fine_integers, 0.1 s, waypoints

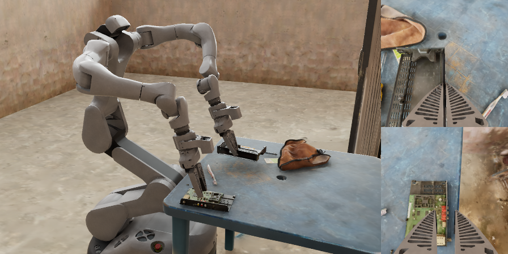R 538 -374 72, 30 1 -95, 4 -100 0, 41. L 575 4 78, 42 -7 -90, -15 -99 0, 2. Camera 956 -1671 824, -32 88 -34, 94 34 0
53826,-37433,7182,-30949,-572,-4807,4140,57542,437,7768,30225,-2316,6828,228

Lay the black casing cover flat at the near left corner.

53824,-37441,7259,-30949,-570,-4812,4214,57468,4903,8099,30178,-2420,7015,0
